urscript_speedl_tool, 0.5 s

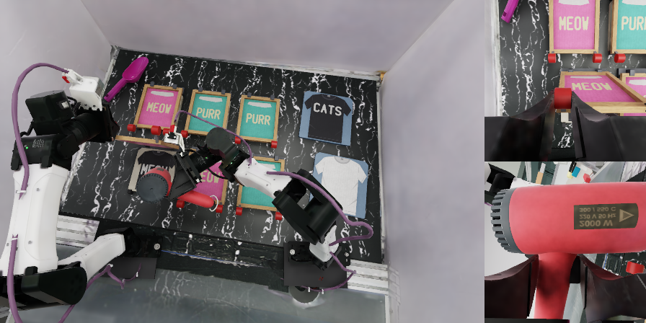R -182 648 117, -84 1 -54, -20 93 32, 54. L -362 627 304, 8 70 71, 99 0 -11, 20. Camera 856, 1 95 30, 100 -1 0

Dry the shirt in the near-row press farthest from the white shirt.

speedl(in_tool([0.002, -0.001, 0.039, -0.01, 0.08, -0.09]), a=5) # right
rq_move(154) # right
speedl(in_tool([0.000, 0.000, 0.000, 0.00, 0.00, 0.00]), a=5) # left
rq_move(206) # left
